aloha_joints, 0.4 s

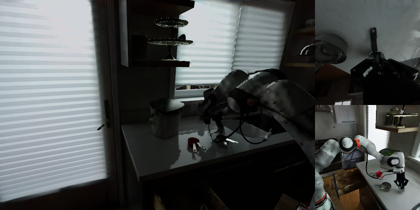R joints 4 48 -41 -88 6 127 99, 586 -404 31, -20 -36 -91, 78 -63 7, 13. Camera 54 616 537, 76 -59 -29, -61 -80 2
[0.078, 0.841, -0.720, -1.531, 0.110, 2.210, 1.736, 0.14]

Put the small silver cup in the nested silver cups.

[0.086, 0.826, -0.731, -1.528, 0.108, 2.186, 1.737, 0.43]
